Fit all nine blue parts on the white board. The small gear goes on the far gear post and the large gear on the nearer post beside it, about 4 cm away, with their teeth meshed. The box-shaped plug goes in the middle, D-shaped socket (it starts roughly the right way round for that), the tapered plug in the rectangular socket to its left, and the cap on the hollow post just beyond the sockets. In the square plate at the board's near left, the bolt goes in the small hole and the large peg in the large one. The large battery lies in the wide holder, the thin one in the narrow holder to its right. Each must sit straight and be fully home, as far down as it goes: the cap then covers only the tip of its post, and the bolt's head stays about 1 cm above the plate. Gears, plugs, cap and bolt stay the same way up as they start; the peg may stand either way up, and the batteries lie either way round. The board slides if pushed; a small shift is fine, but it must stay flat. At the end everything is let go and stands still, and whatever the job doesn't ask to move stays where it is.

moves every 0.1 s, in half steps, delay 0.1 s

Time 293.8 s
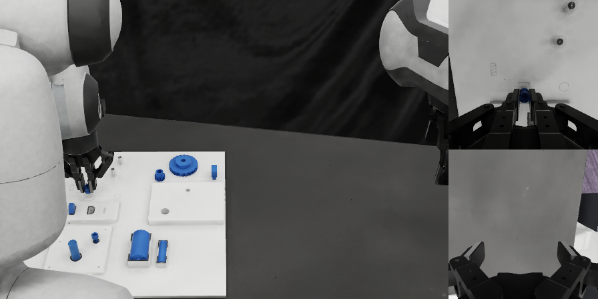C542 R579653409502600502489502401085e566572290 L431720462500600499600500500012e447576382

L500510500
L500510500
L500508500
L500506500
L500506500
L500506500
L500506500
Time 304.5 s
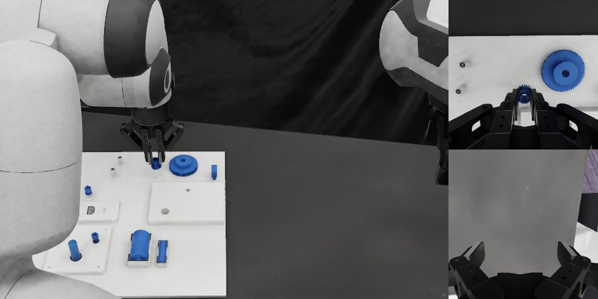C542 R579653409502600502489502401085e566572290 L463715480501600500600499500014e457581388

L435484515
L447494515
L459498514
L463500516
L465502518
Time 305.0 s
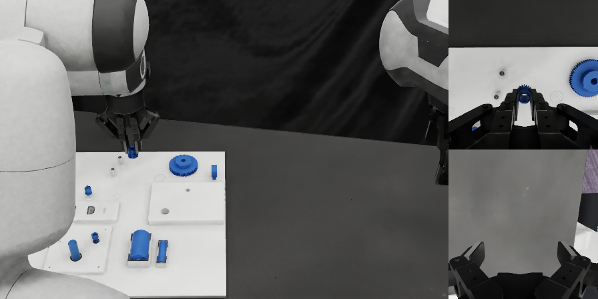C542 R579653409502600502489502401085e566572290 L451712484501600500600499500014e453581388

L467504516
L477502511
L480506509
L484508507
L484512507
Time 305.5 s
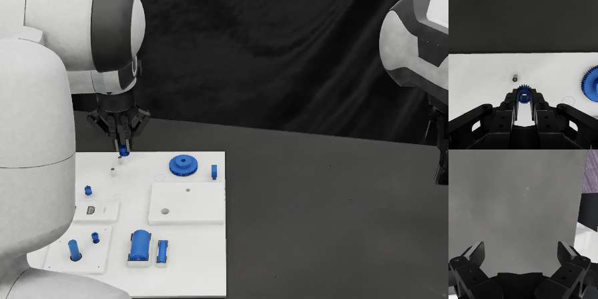C542 R579653409502600502489502401085e566572290 L447712486500600500600500500014e451582390

L482514509
L482512509
L486508509
L490504506
L494500504
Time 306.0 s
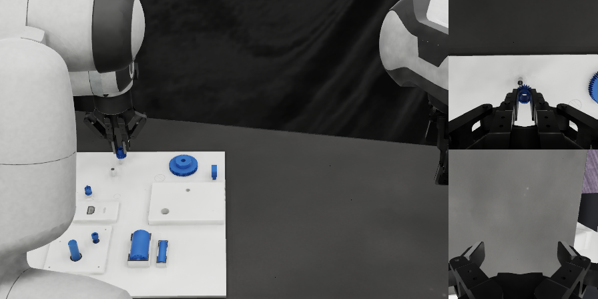C542 R579653409502600502489502401085e566572290 L445715486500600499600500500014e451583391

L496500504
L496498504
L496500502
hold
hold
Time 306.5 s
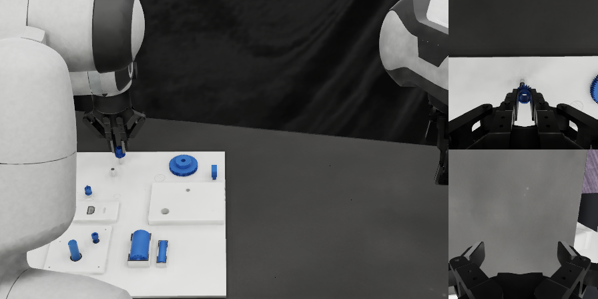C542 R579653409502600502489502401085e566572290 L444714487500600500600500500014e451583391

hold
hold
hold
hold
hold
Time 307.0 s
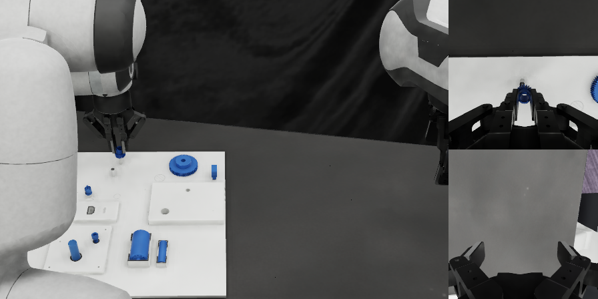C542 R579653409502600502489502401085e566572290 L444715487500600499600500500014e451583392

hold
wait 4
L500504502
L498510504
L496514508
L494516510
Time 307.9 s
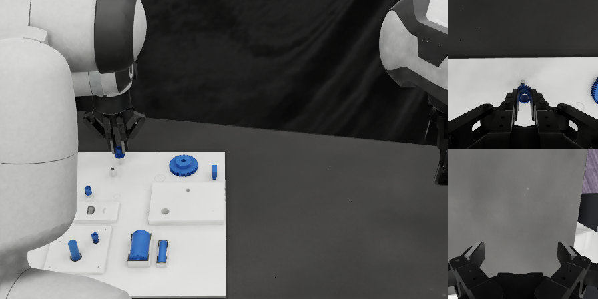C542 R579653409502600502489502401085e566572290 L444715487500600500600500500014e451584392

L494512510
L496506510
L496502508
L496498508
L498498508
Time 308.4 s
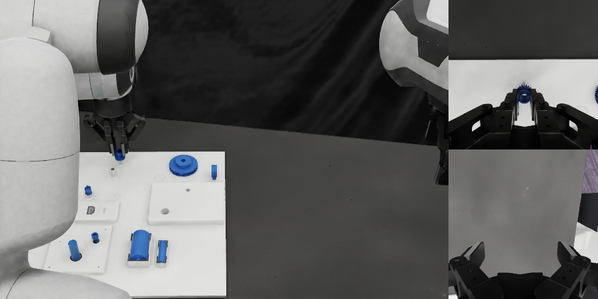C542 R579653409502600502489502401085e566572290 L444717488499600500600501501014e452585393

L498498506
L498500504
hold
hold
hold
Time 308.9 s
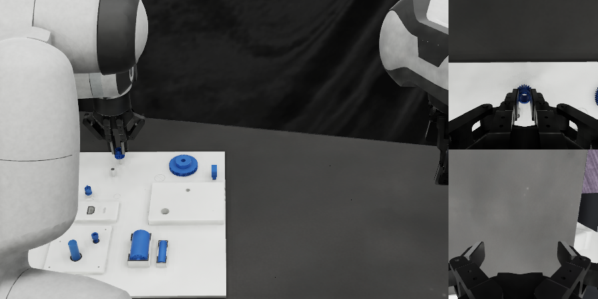C542 R579653409502600502489502401085e566572290 L443717489499600500600501500014e451585393

hold
hold
L504498500
hold
hold
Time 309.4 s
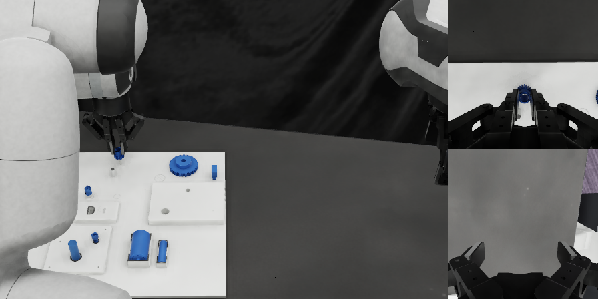C542 R579653409502600502489502401085e566572290 L443717489499600500600501500014e451585394

hold
hold
hold
hold
L500500498
L500502500
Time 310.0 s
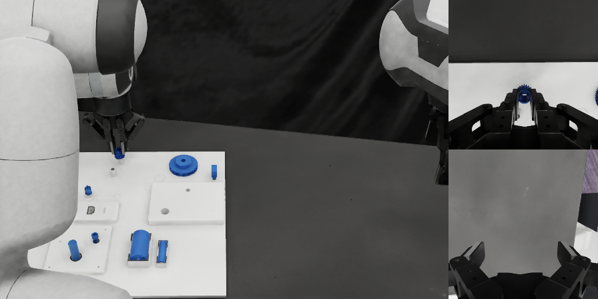C542 R579653409502600502489502401085e566572290 L444717489500600500600500500014e451585394

hold
L500504500
L500506500
L500506500
L500510500
L500512500
L500516500
L500518502
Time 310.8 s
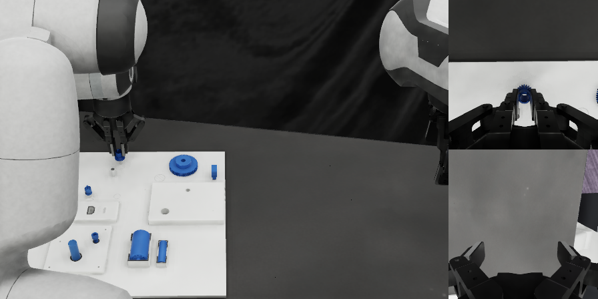C542 R579653409502600502489502401085e566572290 L444718488500600499600500500014e451586394

L500520502
L500522502
L500522502
L500524502
L500520502
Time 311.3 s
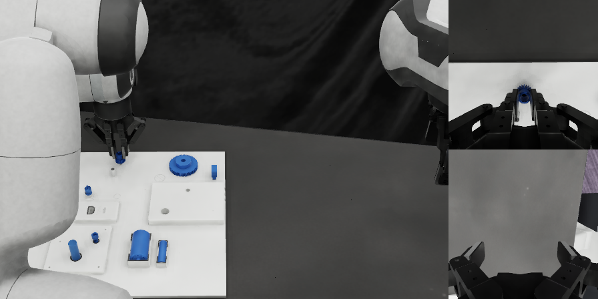C542 R579653409502600502489502401085e566572290 L444720488500600499600500500014e451587395

L500518502
L500514502
L500512502
L500510502
L500508502
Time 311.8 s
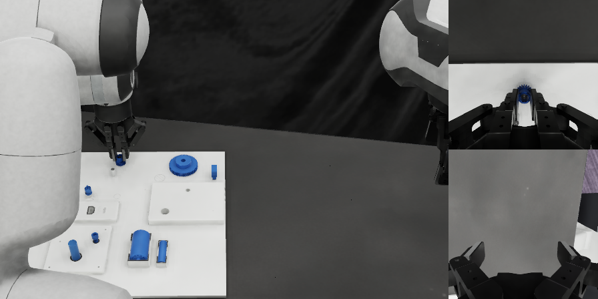C542 R579653409502600502489502401085e566572290 L444722488500600498600500500014e451588396

L500508502
L500508502
L500506502
L498504500
L498506498
L498504498
L500502498
L500500500
L500500500502500500517
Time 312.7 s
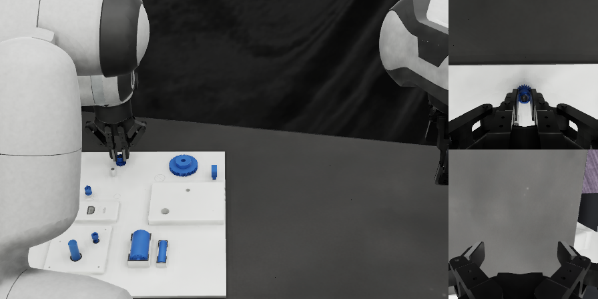C542 R579653409502600502489502401085e566572290 L444722489500600499600500500014e451588396

L500500500502500500517
L500500500502500500517
L500498498500500500510
L500482498
L500468498
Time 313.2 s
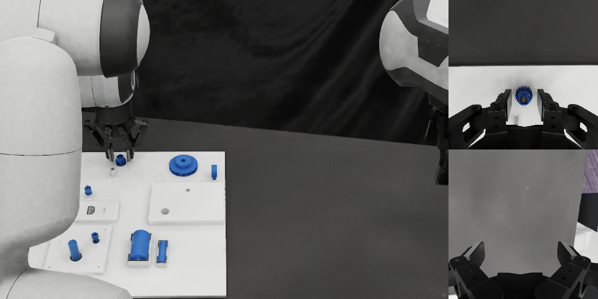C542 R579653409502600502489502401085e566572290 L444723489500600499600500500031e451588396

L518454495
L538442492
L567450487500498500519
L589464480496498500519
L591478474496496502516
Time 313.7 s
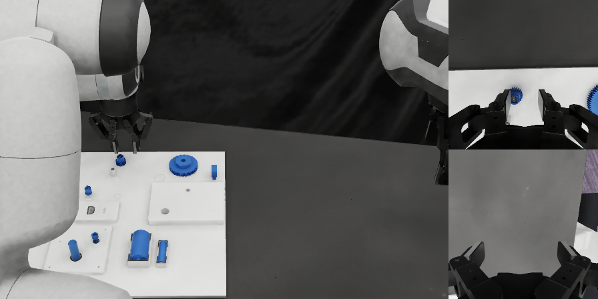C542 R579653409502600502489502401085e566572290 L449718491501600502600499499038e452586395

L593488469494496502508
L585492470494494504500
L577492474496494504500
L551490478496494504500
L539490482496496506500
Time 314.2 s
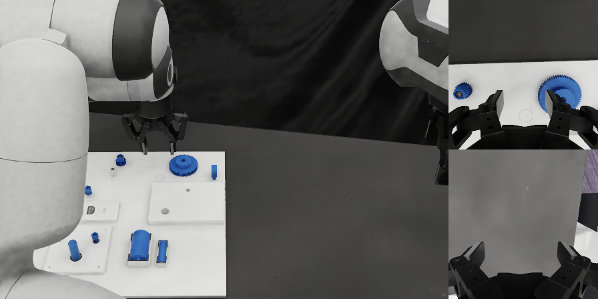C542 R579653409502600502489502401085e566572290 L467718488502600501600498498050e458586393

L531490484496496506500
L527492485496494506500
L527492487496494506500
L523492487496496506500
L519492489496496506500
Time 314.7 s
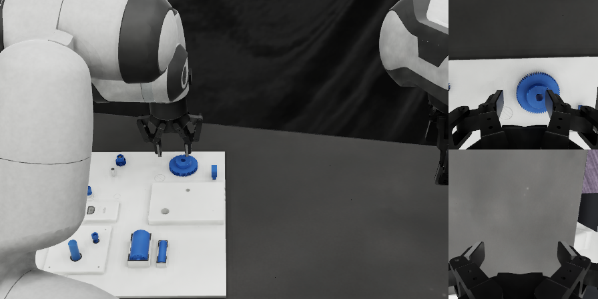C542 R579653409502600502489502401085e566572290 L474718487503600501600497499050e460586393

L515492489496496506500
L516492491496496506500
L516494491498496506500
L514494491498496508500
L508494494498496508500
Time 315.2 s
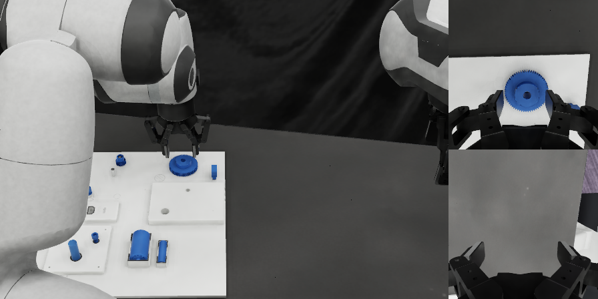C542 R579653409502600502489502401085e566572290 L478718486503600501600497499050e461586392

L502494494498496508500
L498494496498496506500
L494494496498496506500
L494494496498496506500
L496494496498496506500
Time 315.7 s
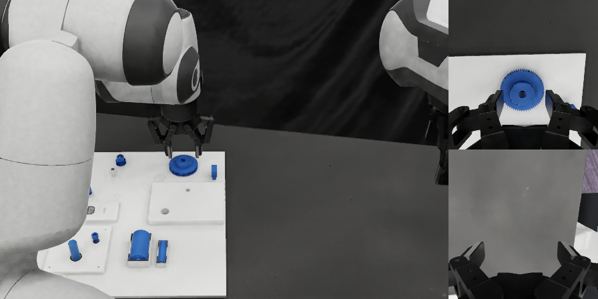C542 R579653409502600502489502401085e566572290 L479718486502600501600498499050e462586392

L496494496498498504500
L498494496
L498492498
L498492500
L498492500
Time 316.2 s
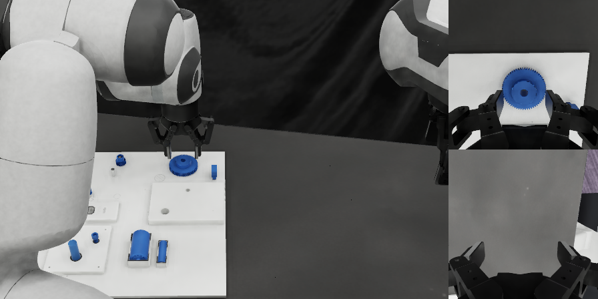C542 R579653409502600502489502401085e566572290 L478718485500600500600500500050e462586392

L500494500
hold
hold
hold
hold
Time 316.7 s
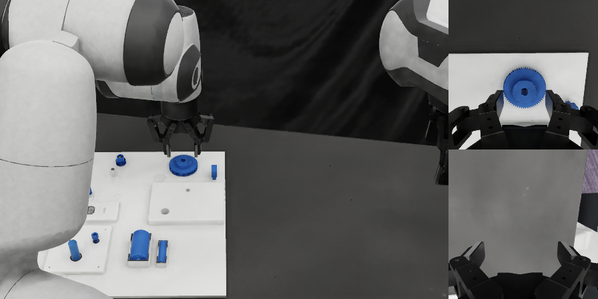C542 R579653409502600502489502401085e566572290 L478717485500600500600500500050e462585391

L500508500
L500514500
L500514500
L500520500
L500526500
L500528500
L500530502
L502532504
L502528506
L502524508
